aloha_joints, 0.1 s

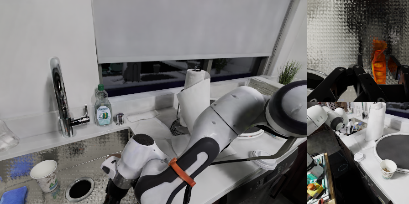R joints 18 76 33 -78 -36 161 -33, 505 572 -152, 2 40 -91, -100 3 -1, 46. Camera 140 560 468, 83 -36 -42, -37 -93 5
[0.308, 1.319, 0.579, -1.362, -0.620, 2.808, -0.575, 0.52]

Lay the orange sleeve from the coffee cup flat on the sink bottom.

[0.308, 1.307, 0.579, -1.374, -0.619, 2.805, -0.562, 0.51]
